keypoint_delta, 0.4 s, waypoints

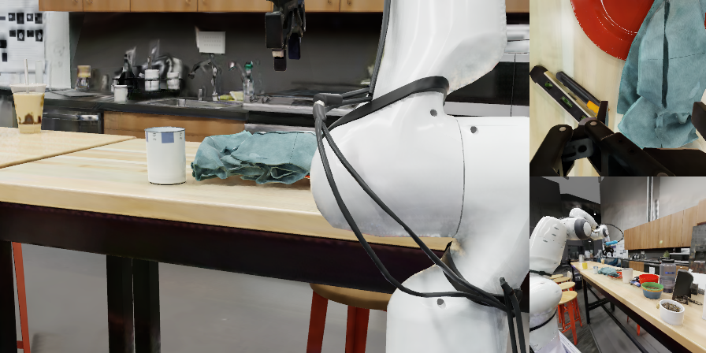R 41 62 1424, 6 98 20, -33 21 -92, 79. Camera 272, 0 18 98, 100 0 0

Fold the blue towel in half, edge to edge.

R491480452512493512503504500
